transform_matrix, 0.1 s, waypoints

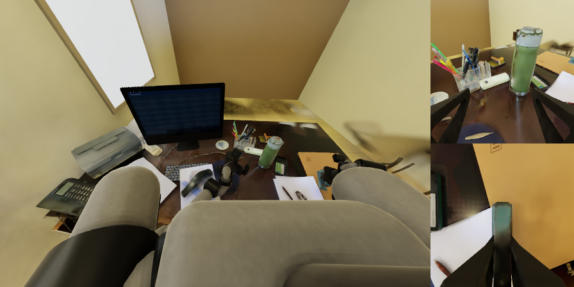R 372 -530 103, 38 -17 -91, -42 -91 0, 18. L 460 -100 171, 71 -70 -11, -70 -71 1, 88. Base. Camera 62 60 683, 70 -1 -72, -1 -100 1
right matrix: 0.823 -0.423 0.380 0.372 -0.386 -0.906 -0.174 -0.530 0.418 -0.003 -0.908 0.103; gripper: 0.018
left matrix: 0.082 -0.703 0.707 0.460 -0.069 -0.712 -0.699 -0.100 0.994 0.009 -0.107 0.171; gripper: 0.088
base: 0.000 0.000 0.000

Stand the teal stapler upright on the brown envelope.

right matrix: 0.819 -0.422 0.389 0.372 -0.384 -0.906 -0.175 -0.531 0.426 -0.006 -0.905 0.103; gripper: 0.006
left matrix: 0.086 -0.702 0.707 0.460 -0.071 -0.712 -0.698 -0.100 0.994 0.009 -0.111 0.171; gripper: 0.089
base: -0.002 -0.015 0.000
